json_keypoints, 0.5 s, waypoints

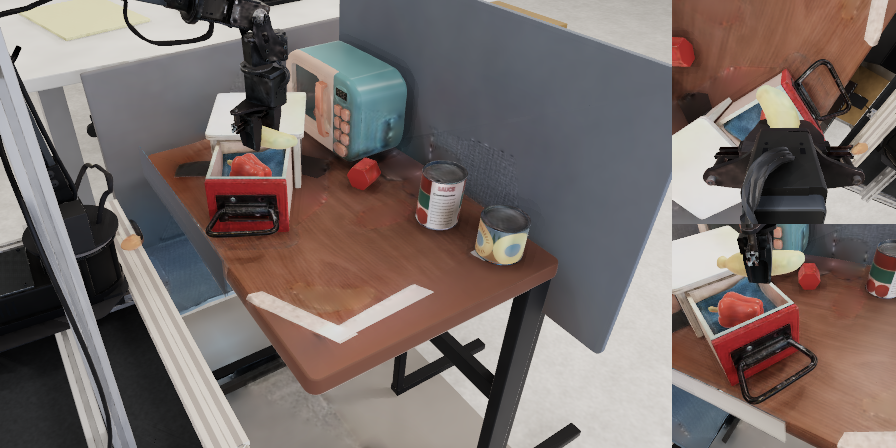R 257 21 144, 1 1 -100, -88 -47 -2, 30. Camera -12 -642 510, 41 70 -59, 87 -50 1
{"arm": {"points": [255.7, 19.6, 263.8, 279.1, 33.2, 144.3, 234.9, 9.4, 143.5]}}

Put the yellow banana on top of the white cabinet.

{"arm": {"points": [278.1, 112.0, 266.3, 286.7, 116.9, 146.2, 269.0, 107.5, 146.3]}}
